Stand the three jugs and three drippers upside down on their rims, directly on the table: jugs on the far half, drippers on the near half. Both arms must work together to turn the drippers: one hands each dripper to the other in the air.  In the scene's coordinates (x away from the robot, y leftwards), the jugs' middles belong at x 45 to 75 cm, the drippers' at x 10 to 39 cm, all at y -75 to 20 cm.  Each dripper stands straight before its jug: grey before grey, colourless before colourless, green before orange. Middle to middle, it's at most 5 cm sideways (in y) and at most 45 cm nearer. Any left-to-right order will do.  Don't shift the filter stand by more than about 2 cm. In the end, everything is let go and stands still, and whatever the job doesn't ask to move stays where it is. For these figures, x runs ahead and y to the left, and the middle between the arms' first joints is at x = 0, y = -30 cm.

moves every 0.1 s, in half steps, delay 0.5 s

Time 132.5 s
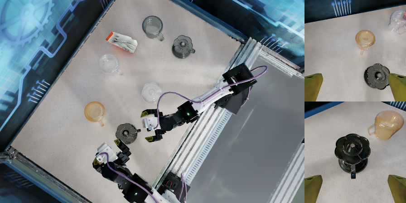C581 R489815270418553480477500597092 L456780248444563555571501571093

R502506502
R502508502
R502508502
R502508500
R502506500
R502506502
R502506502
R502506502
R502506502
R502506502
R502506502
R502506502
R502506502
R502506502
R502506502
R502504502
R500504500
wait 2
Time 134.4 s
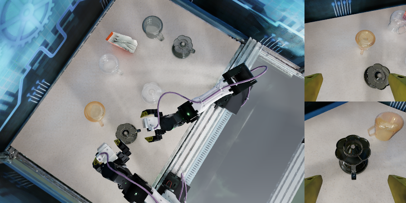C581 R489815269417552480477501597092 L456780248444563554571501571093

done
